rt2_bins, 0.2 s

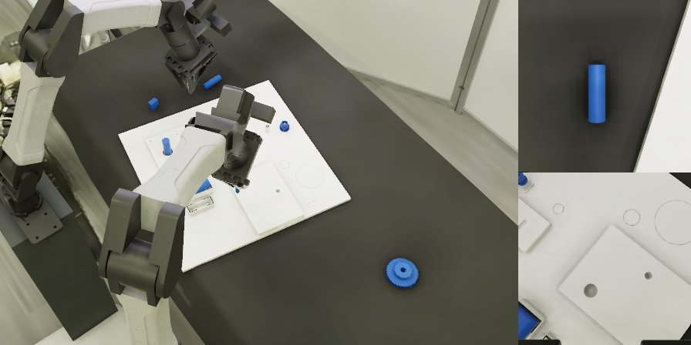R 329 -45 115, 41 21 -89, 45 -89 0, 9. L 433 282 52, 28 0 -96, 7 -100 2, 25. Camera -62 -598 1098, 37 45 -81, 78 -63 0

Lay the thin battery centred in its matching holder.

0 127 151 128 127 130 142 255 129 128 121 128 127 128 169
